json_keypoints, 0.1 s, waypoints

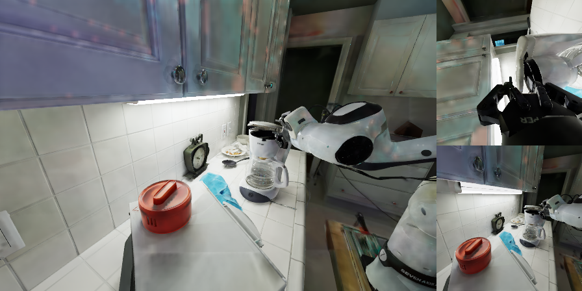R 441 -147 351, 52 -85 -9, 7 15 -99, 46. Camera 396 540 501, 38 -85 -35, -91 -42 3
{"arm": {"points": [378.4, -45.5, 362.3, 438.7, -152.3, 383.5, 443.4, -142.2, 318.6]}}

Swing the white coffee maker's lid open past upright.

{"arm": {"points": [390.2, -50.0, 367.6, 451.2, -156.5, 387.7, 456.0, -145.8, 323.2]}}
